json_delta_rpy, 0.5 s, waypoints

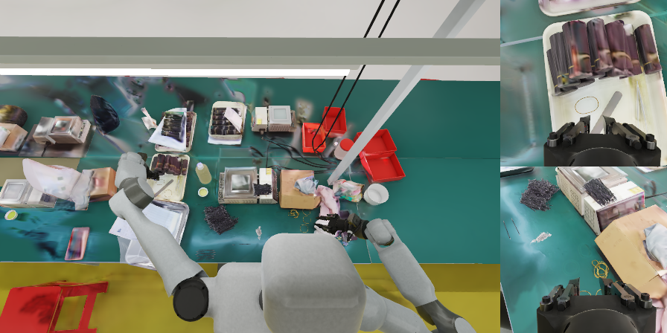R 308 -258 170, 29 58 -76, 89 -46 -1, 32. L 553 574 96, 19 -2 -98, -18 -98 -1, 21. Camera 29 58 1330, 44 0 -90, 1 -100 0

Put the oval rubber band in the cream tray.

{"right": {"position": {"x": 0.0, "y": -0.2, "z": -0.2}}, "left": {"position": {"x": -30.1, "y": 0.8, "z": 30.1}, "rotation": {"roll": -0.5, "pitch": 0.6, "yaw": -0.1}, "grip": 0.24}}
